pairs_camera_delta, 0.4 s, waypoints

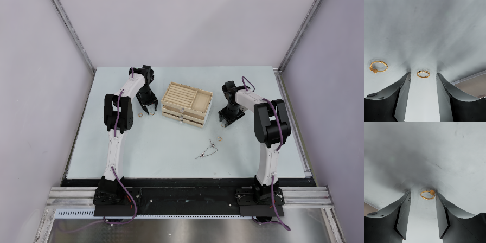R 221 4 1085, 10 41 91, 54 74 -40, 37. L -168 -62 1126, 1 49 87, 88 -42 23, 37. Camera 952, -1 -51 -86

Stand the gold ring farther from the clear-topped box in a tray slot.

R: position x=+0 y=-10 z=-30 rotation rx=-2.0 ry=+5.6 rz=+12.1 grip=+1
